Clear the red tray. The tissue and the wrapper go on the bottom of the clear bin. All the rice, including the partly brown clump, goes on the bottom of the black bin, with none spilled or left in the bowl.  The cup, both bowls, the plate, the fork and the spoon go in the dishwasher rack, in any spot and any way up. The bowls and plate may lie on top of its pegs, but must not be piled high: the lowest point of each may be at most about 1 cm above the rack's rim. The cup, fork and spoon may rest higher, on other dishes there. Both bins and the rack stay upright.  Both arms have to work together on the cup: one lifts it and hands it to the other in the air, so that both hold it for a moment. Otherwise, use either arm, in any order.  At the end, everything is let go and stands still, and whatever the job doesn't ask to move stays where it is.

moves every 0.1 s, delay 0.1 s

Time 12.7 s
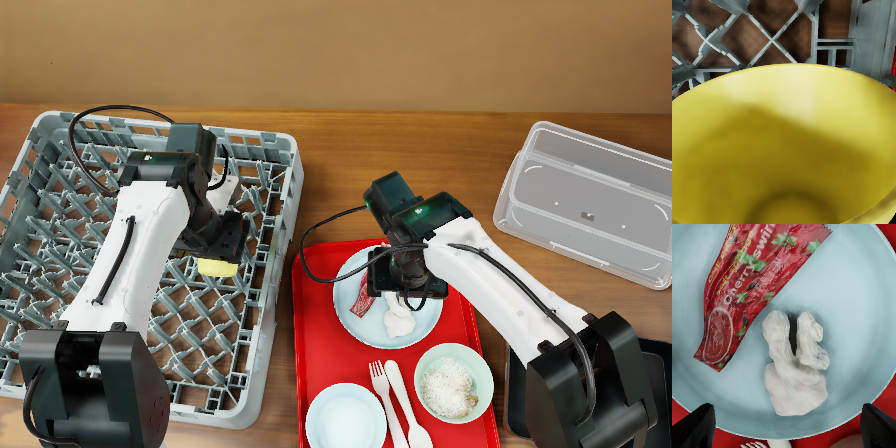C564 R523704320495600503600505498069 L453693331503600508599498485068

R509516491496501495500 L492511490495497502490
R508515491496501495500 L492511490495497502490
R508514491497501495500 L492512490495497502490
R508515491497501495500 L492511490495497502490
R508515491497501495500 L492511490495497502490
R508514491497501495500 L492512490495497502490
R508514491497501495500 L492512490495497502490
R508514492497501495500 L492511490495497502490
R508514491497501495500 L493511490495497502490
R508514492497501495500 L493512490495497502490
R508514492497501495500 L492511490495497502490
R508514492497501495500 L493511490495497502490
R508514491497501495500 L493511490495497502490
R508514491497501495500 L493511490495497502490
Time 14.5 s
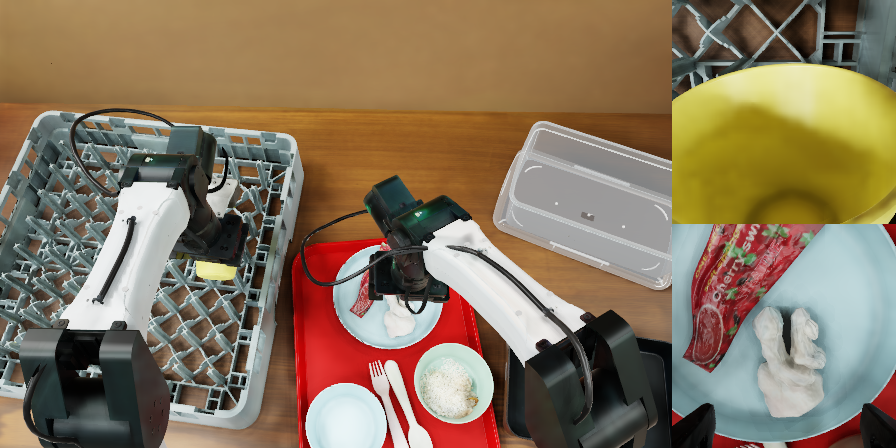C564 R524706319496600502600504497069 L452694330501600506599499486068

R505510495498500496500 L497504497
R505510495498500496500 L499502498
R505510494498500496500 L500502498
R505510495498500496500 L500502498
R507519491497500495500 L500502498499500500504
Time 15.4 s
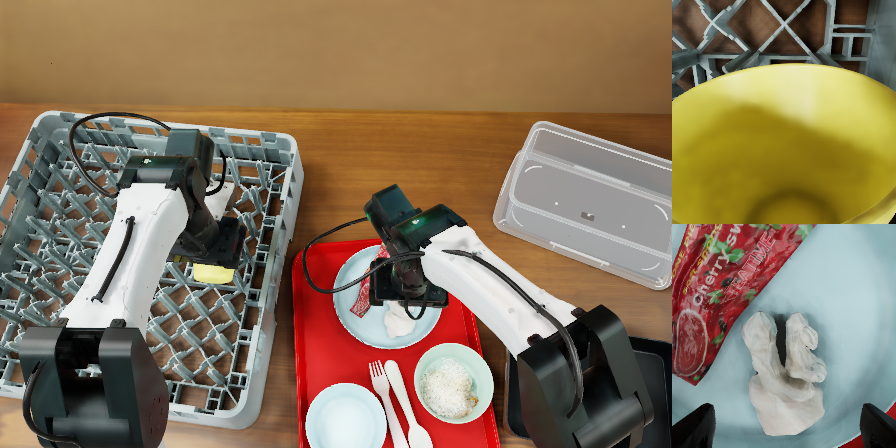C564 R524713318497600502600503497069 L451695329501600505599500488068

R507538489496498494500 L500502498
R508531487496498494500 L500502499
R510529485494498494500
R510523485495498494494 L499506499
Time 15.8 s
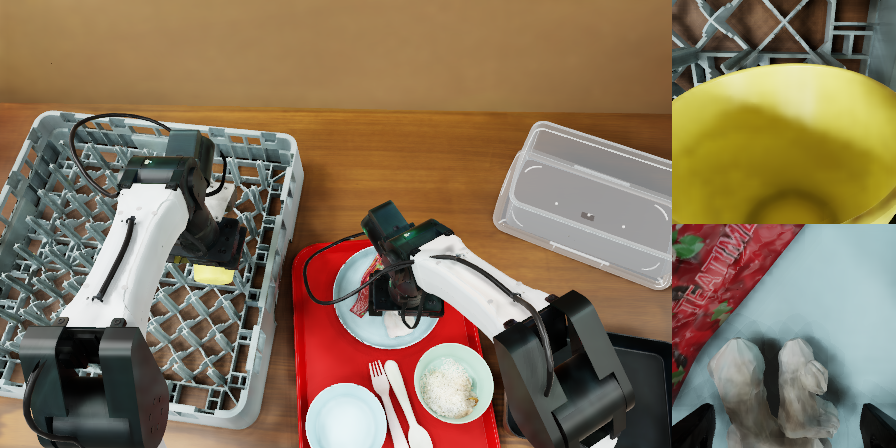C564 R525722317500600500600500497069 L451695329501600504599500488068

R508519486495498495494 L499512498499499500500
R510519486495499494489 L499510499499499500518
R511519486495499494489 L500506500499499500518
R511519486495499493489 L500504500499499500511
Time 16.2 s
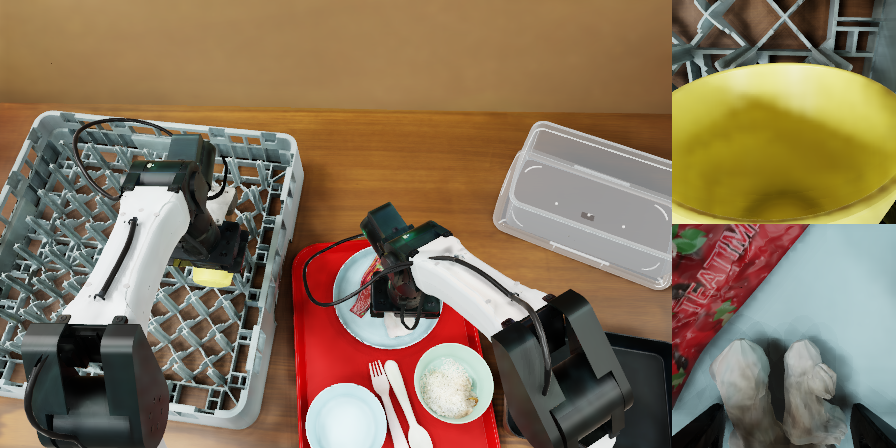C564 R524723317499600500600501498057 L450698328501600503599500488079

R511519486495499493489
R511519486495499493489
R511519486495499493489
R512519486495499493489
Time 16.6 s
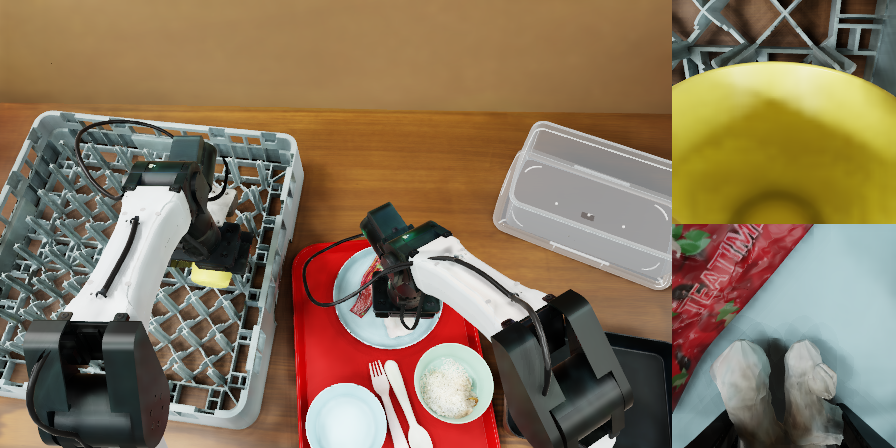C564 R524723317499600500600501498044 L450698328501600502599500488085

R512519486495499493489
R512519487495499493489
R512519487495499493489
R512519486495499493494
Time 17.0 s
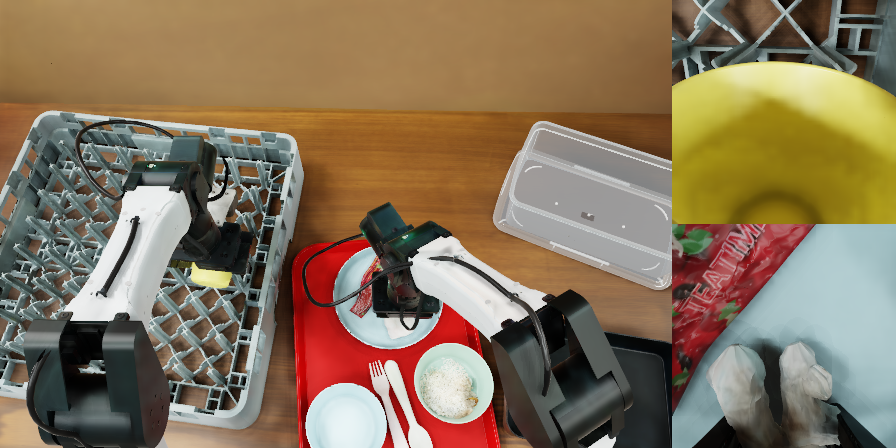C564 R524723317499600500600501498040 L450698328501600502599500489085

R512519486495499493494
R512519486495499493494 L499475501503501500500
R512519487495499493504 L499451501506500501500
R512519486495499493500 L512430497508505497500
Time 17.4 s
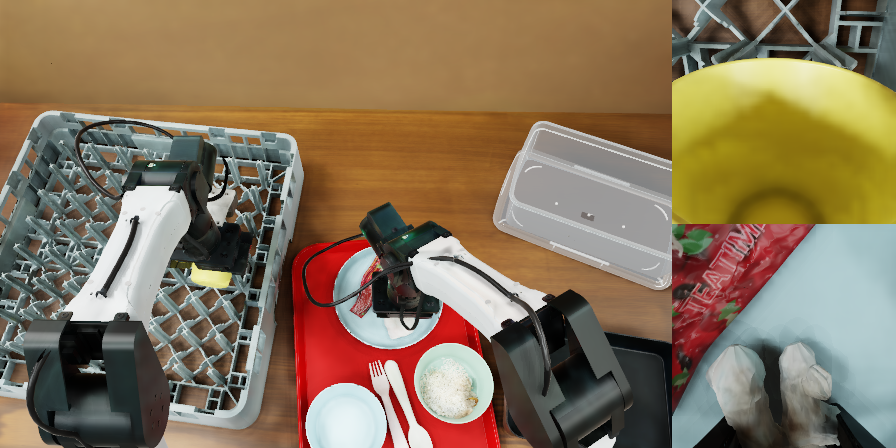C564 R524723317499600500600501498039 L450697327500600500599500489085

R512519487495499494500 L524417493511510494500
R512519487495499494500 L542436474512519490495
R512519487495499494500 L557461459512527487495
R509497491497499495500 L565484441508533485489
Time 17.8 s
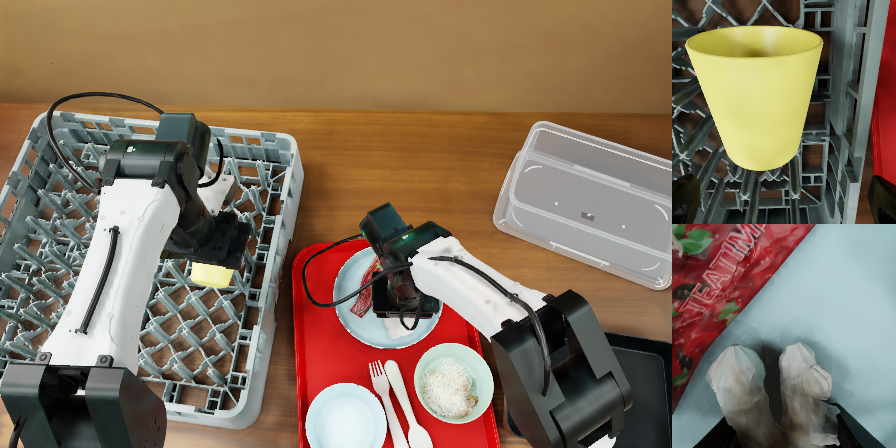C564 R524723317499600500600501498039 L456679322504600505598497480082

R507474495499499496500 L565495438506535485489
R511450499500500497500 L564499438505536484489
R509426511505500501500 L563498439506536484489
R517412529511501504500 L559512443505532484489
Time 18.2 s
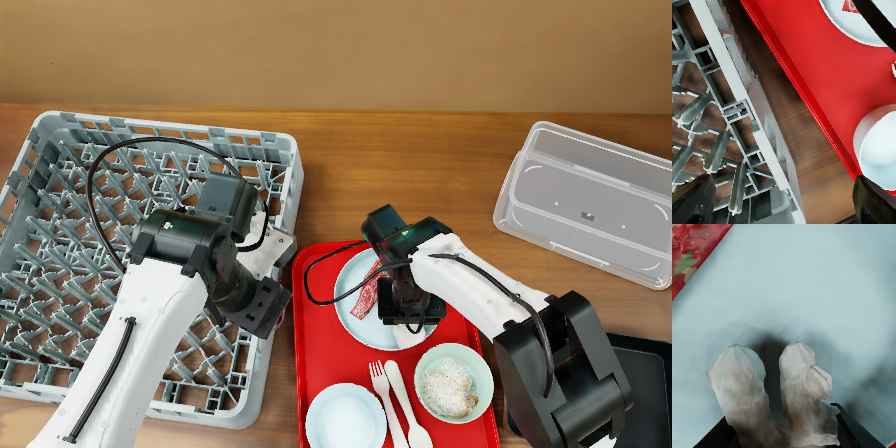C564 R527720312505600492600495498039 L472679304516599506587489452068

R528410539514502504500 L556525446504529485489
R546431551517504503500 L541543457501520490489
R556451558519504502500 L528554468499512493489
R564473558517505500500 L514547480498505496493
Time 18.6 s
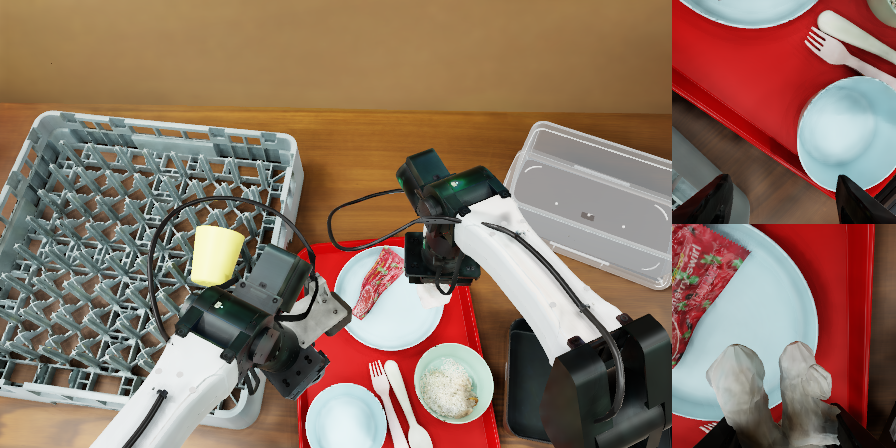C564 R538696323502600501600498493039 L489692287530595504566482427050

R566484558515504498500 L507537485497503498500
R566485556515504498500 L506518491498502498500
R565486556515503498500 L506508492498502498500
R563485555515503500500 L506499494499502497500
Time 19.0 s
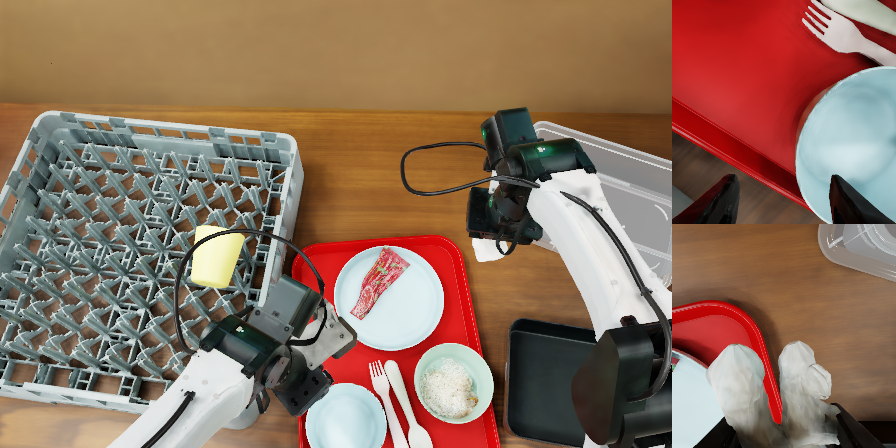C564 R561692341503599517599499483039 L490704284530595502564482426046

R560482556515503501500 L506498495499502497500
R559487556514502501500 L506498494499502497500
R558493556513501501500 L506498494499502497500
R547522546508499501500 L506498494499502497500
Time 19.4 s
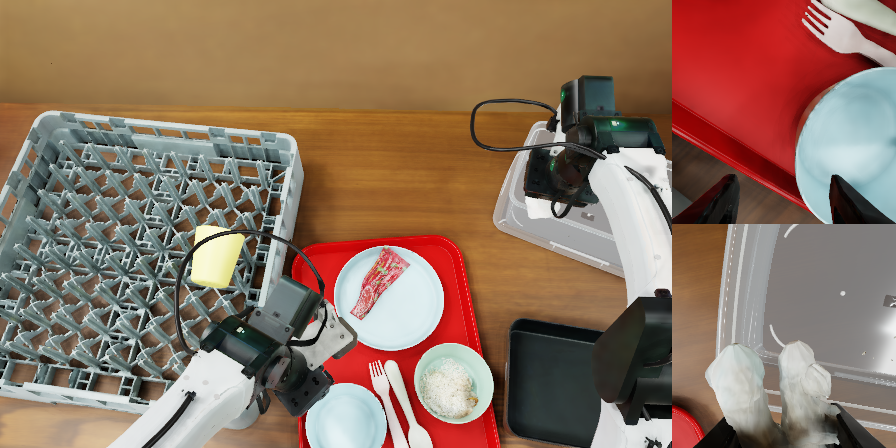C564 R584689358507595531597501475039 L490705284530595503564482426046

R536546537504498501500 L506498494499502497500
R517555522501497501500 L506498495499502497500
R504551514501497501500 L505498496500502497500
R498536505501497501500 L504498497
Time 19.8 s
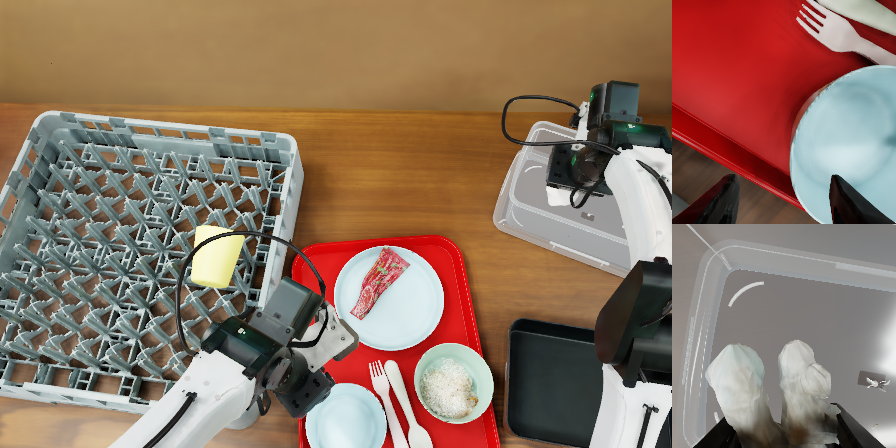C564 R596703370508593536597502474039 L490705284531595502564481426046

R497531501 L503497497
R497521499 L503496498
R497513498 L503496499
R497506498 L503496499
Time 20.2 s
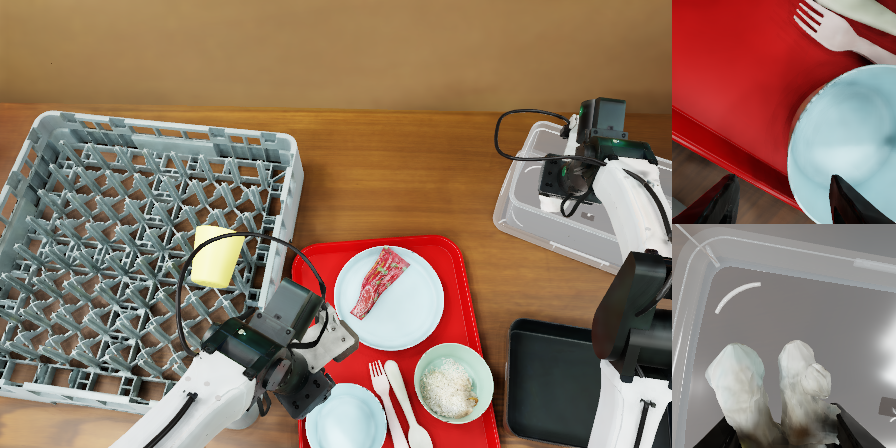C564 R596712372508592538597502475039 L491705283531595501564480426046

R497504499 L503496499
R498504499 L503496499
R498504499 L503496499
R498504499 L502496499
R497504499 L502497499
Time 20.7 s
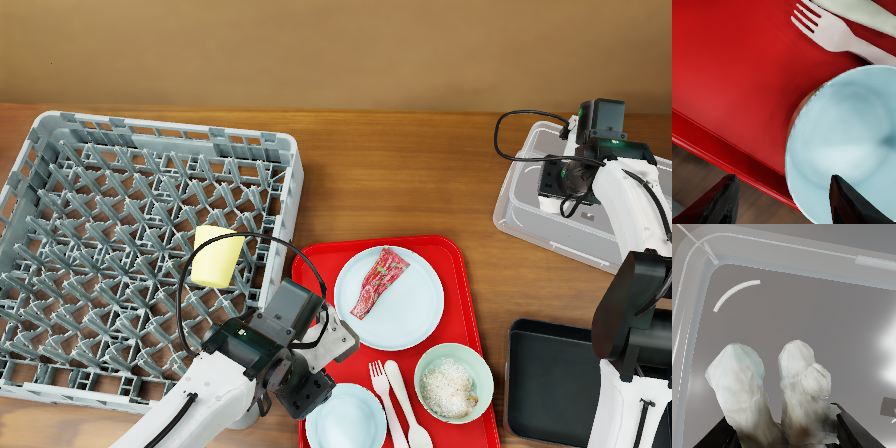C564 R596713371507593537597502475039 L491705283532595501563480425046

R497504499 L501498500
R498504499
R498504499
R498504499
R498504499
R497504499
R498504499
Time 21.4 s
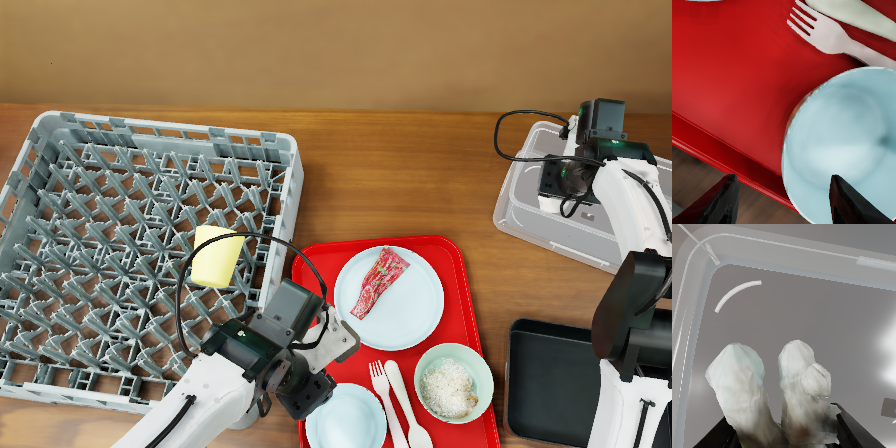C564 R596713372507592537597502476039 L491704283533595501563479425046

R499503499
R499502499
R499503499
R499503499
R499503499
R499502499
R499502499
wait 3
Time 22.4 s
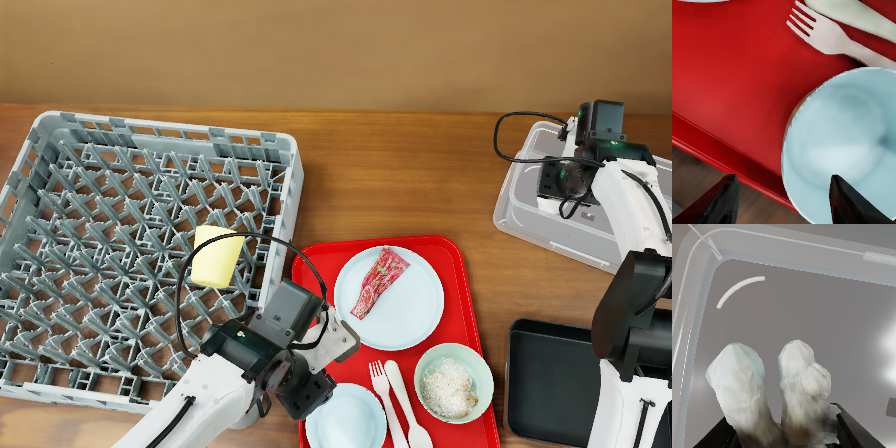C564 R596714371506593537597503476039 L491704283533594501563479425045

hold
R500500500501500500522 L501510499500500501500
R500498500501500500522 L502520499
R500497499501500500513 L501528496499500503500
R500495501 L500534494497499505500
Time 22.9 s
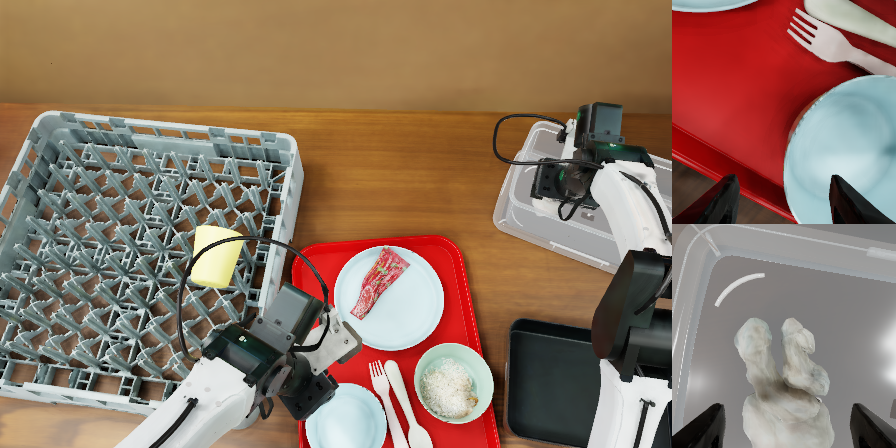C564 R595715371506593537597503476060 L493707284535594504562481424045

R500467501503500500500 L499533494497498505500
R500438502506500499500 L498529495497497505500
R500414501506501500500 L497519496497497504460
R502393505509503499500 L496512498497497504460
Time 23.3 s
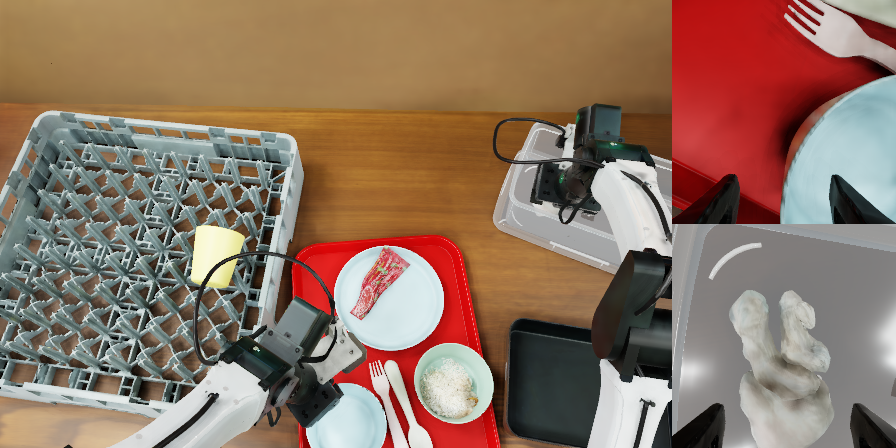C564 R595714367505595531597503476060 L494715282534594503561481423034

R480392498509505499500 L496508499498498504477
R458404488508506498500 L496507500499498504500
R438440473501509500500 L496507500499498504500
R427469465496511501500 L496507500499498504500
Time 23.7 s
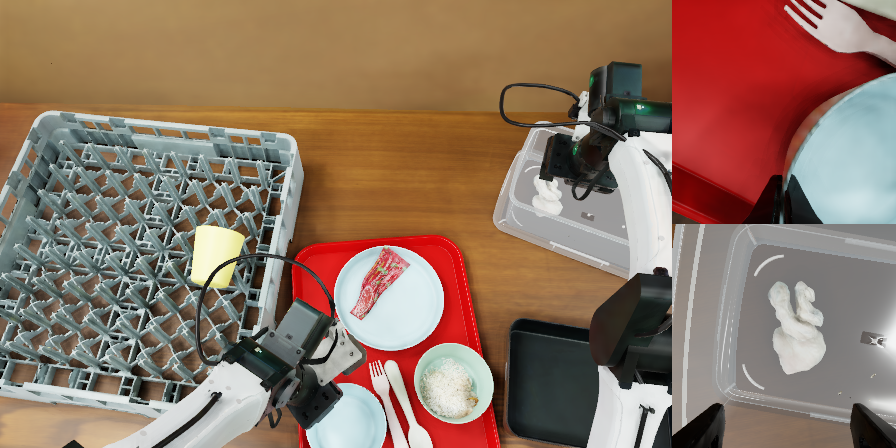C564 R587691364505596529597503474060 L494716282533594503561480424004

R429485460494514502500 L498484503501498502497
R434492457492517502500 L500461506503498501497
R433495460491518504500 L501433507505498500497
R429495464492518506500 L506412514508498496497
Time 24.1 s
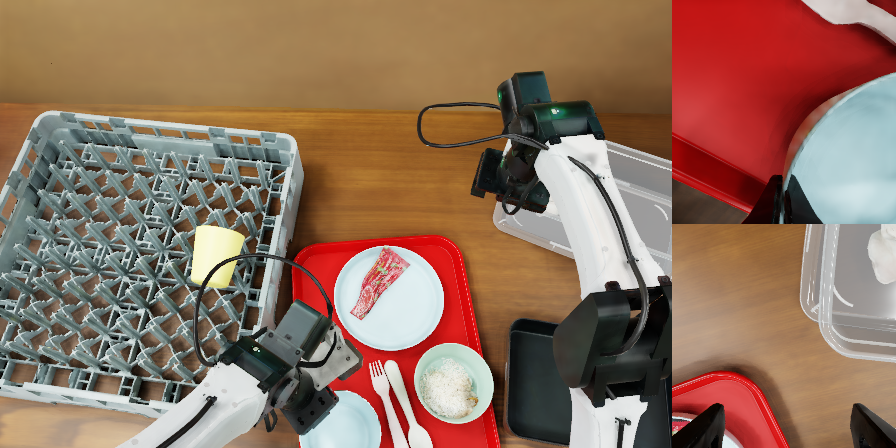C564 R560691352504599516595502468060 L491711279529596499563480425004

R429495465492518506500 L498406519508494496497
R429497465492518505500 L488409522507489497497
R429503466494516504500 L472429535504480498497
R429509465495514503500 L458445546502473500497
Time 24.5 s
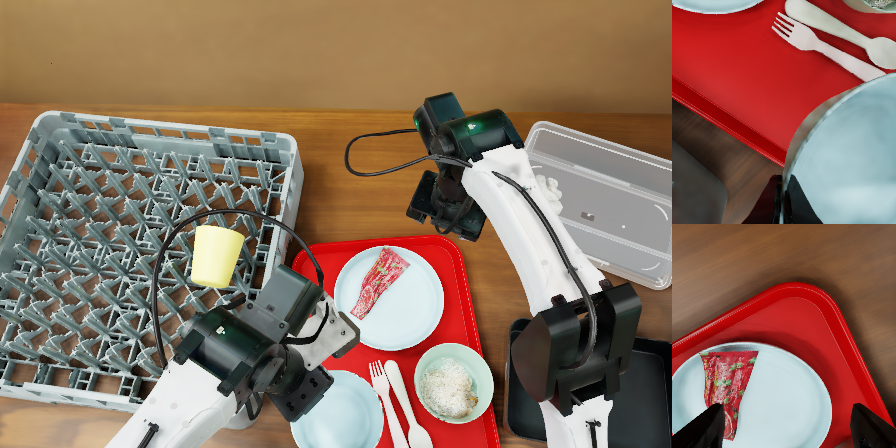C564 R536692340501600504590501457060 L489684282531595503567481428004

R439520469497512502500 L446465553501467500497
R449533475499510502500 L440478556500464500497
R473539484499508500500 L436483556501462500497
R492537490498507498500 L434483557501461500497
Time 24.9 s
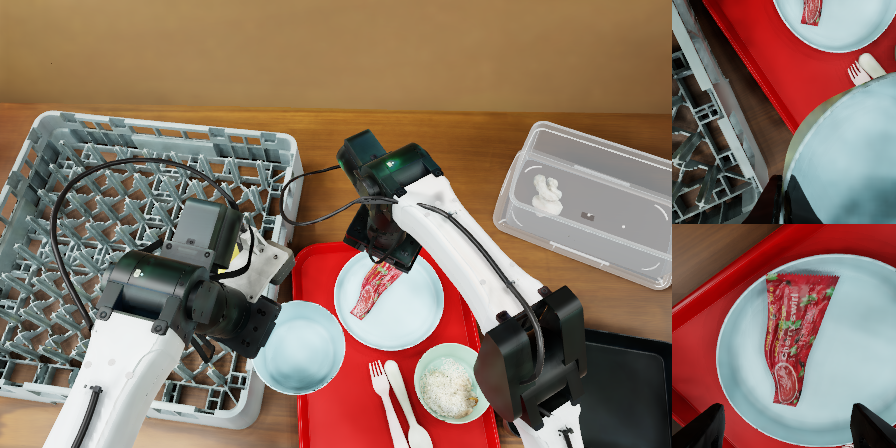C564 R514701331498600502588503452060 L472673299528595515588481456004

R501520496499505498500 L434483556501460500497
R503509499499504498500 L433484555500459500497
R502500500500503499500 L432485554500459500497
R501498501 L431485554501458500497
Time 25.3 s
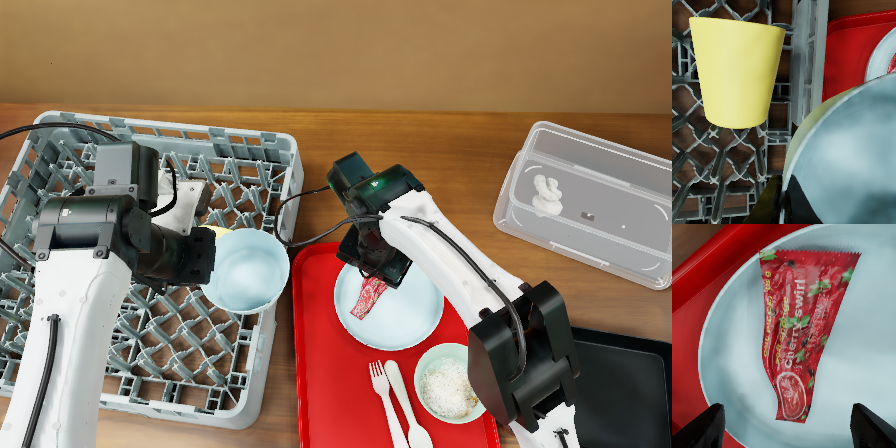C564 R513709329499600500586501449060 L452669319520595526598481495004

R501498501 L431486553502459500497
R501498501 L432486552502461500497
R501498501 L432493552502468500497
R501498501 L432501554502475500497
